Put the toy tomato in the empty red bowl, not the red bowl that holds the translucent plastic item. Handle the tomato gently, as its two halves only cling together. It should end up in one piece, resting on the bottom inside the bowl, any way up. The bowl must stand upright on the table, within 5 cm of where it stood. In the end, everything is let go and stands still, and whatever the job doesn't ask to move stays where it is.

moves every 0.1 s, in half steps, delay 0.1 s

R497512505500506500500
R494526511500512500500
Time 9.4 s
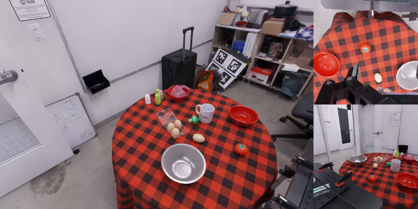C540 R614567348496600498428496431087e671488242

R487552520500524500500
R482574529500536500500
R479588536500542498500
R480596538498546498500
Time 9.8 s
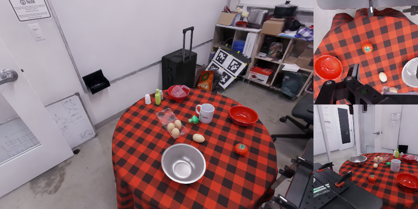C540 R612575352496600499420496441087e667485246

R480596538498546498500
R480596538498548498500
R479596536498548498500
R481596535498548498500
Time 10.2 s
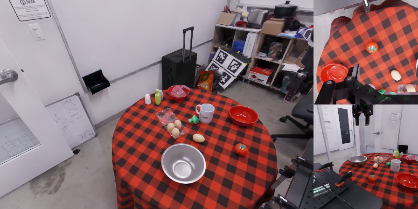C540 R609587356496600499410497457087e661480254

R481598533500548498500
R483598533500548498500
R483600533498548498500
R483600531498548498500
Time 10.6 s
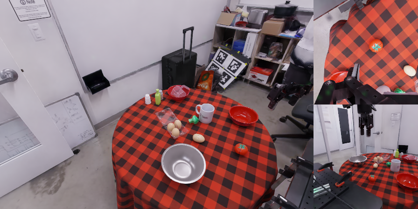C540 R606603361497600500402497482087e651476268

R485602531498548498500
R485602531498546498500
R485602531498546498500
R485602533498548498500
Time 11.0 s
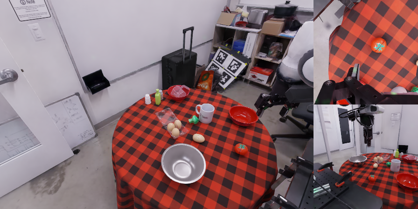C540 R604615364497600501400497502087e643475281

R485602535498548498500
R483602535498548498500
R485604533498548498500
R485606531498548498500
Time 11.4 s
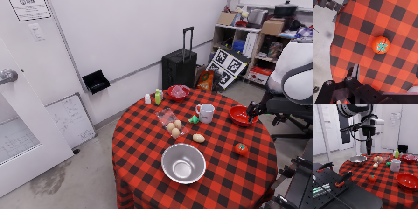C540 R603629367498600501403498524087e634477297

R484608527498546498500
R484610525498546498500
R485580521498534498500
R486576516498532498500
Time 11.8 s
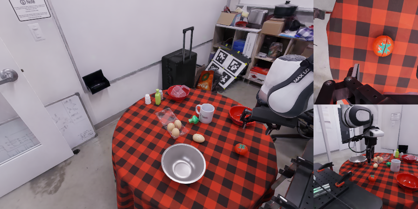C540 R602643369499600500411499545087e625483311

R486566516500530500500
R486562514500530500500
R487548510500522500500
R489544508500516500500
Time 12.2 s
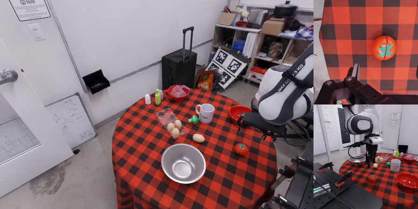C540 R601653371500600500418500557087e620489320

R489538508500510500500
R491534506500508500500
R491532506500508502500
R493530505500508502500
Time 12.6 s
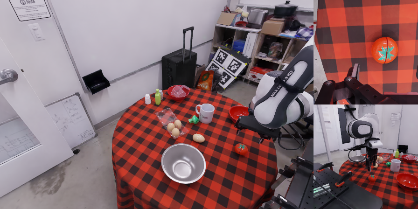C540 R601658371501600500420500560087e617493324

R493528505500508502500
R495526505500508502500
R495526505500508502500
R497520505500506502500
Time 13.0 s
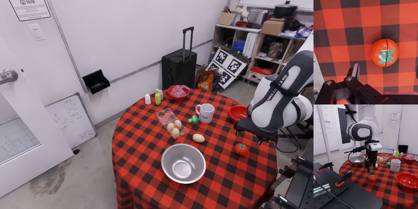C540 R600661371501600500421500562087e616496327

R497514505
R497508505
R497504505
R497504505
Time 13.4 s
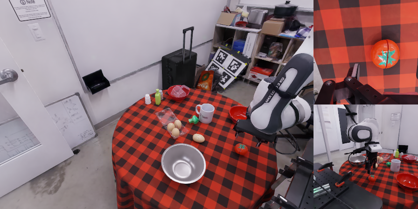C540 R600663371500600500422500562087e615497328

R497502505
R498502502
hold
hold
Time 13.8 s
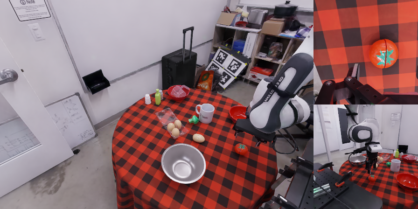C540 R600663372500600500423499564087e616498329

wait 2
R498524500
R496546501
R494564501
R496568503
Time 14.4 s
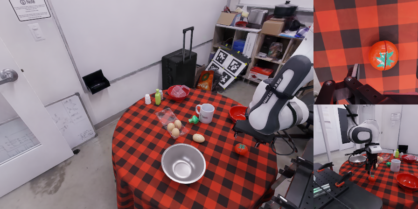C540 R599665372499600501423499564087e615500331

R497564505
R499554506
R499538506
R499528506
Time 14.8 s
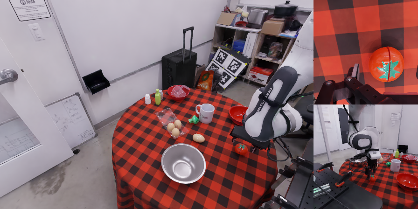C540 R599675371500600500423500564087e613507337

R499522504
R499520504
R500520502
R500522502
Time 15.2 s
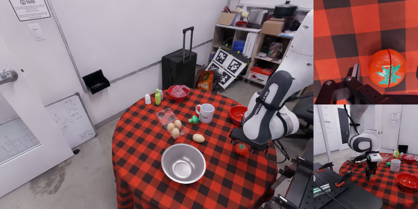C540 R599678372500600500423500564087e612510339

R502520502
R502514502
R502508502
R502504502
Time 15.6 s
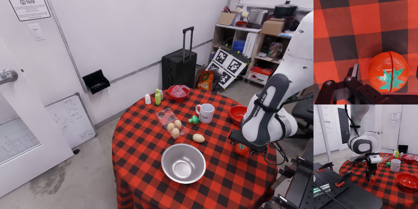C540 R599680372500600500423500564087e611512340

hold
hold
hold
R502500500500498500460
R500500500500498500460
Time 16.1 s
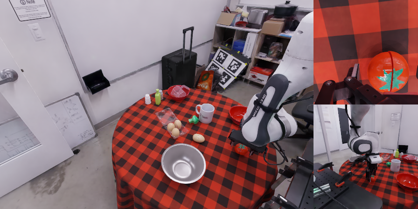C540 R599681372500600500423499564085e611513341

R500500500500498500460
R500498500500500500460
R500498500500500500460
R500498500498500498460
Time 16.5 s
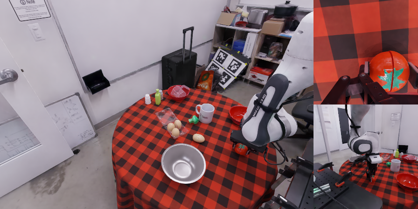C540 R599680372500600500423499564057e611513341

R500498498498500498460
R500498498498500498460
R500474498498500498460
R500450500
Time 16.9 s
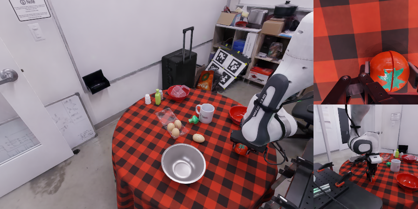C540 R599680372500600501423499564057e612512340

R502422502
R506396499
R515382504
R522378509
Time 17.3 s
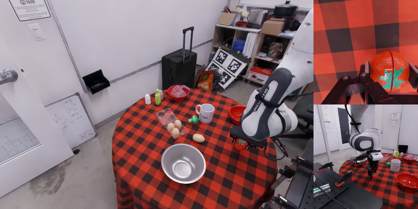C540 R598674375499600502423498564057e613508337

R530394525
R539414538
R545440552
R547462563
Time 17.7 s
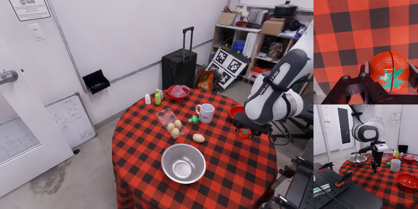C540 R602661382499600502423498564057e617499331

R546478574
R547488580
R546494584
R546500584
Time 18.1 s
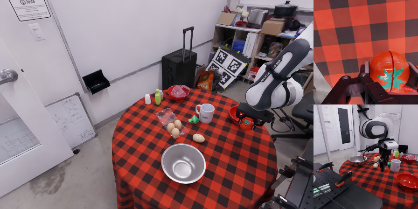C540 R609657395499600502424498564057e621498332

R544504586495498497490
R544506586495498497490
R545506588495498497490
R545506588495496497490
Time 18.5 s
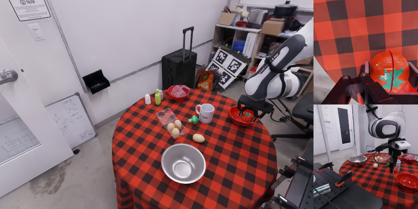C540 R614657406498600502424497565057e624501336

R532504562493496497490
R531506556493496495490
R526508550493498495490
R526508550495498495490
